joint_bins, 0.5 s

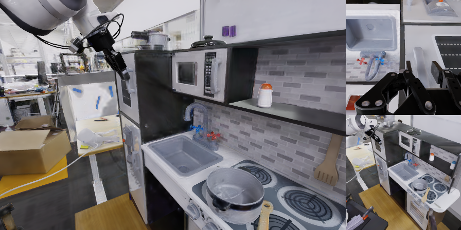R joints -13 -3 25 -130 -24 148 48, 599 91 274, 44 -16 -88, 34 94 0, 39. Camera 192 -445 323, 76 58 -30, 60 -80 -2

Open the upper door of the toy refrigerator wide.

127 133 128 130 124 131 131 1
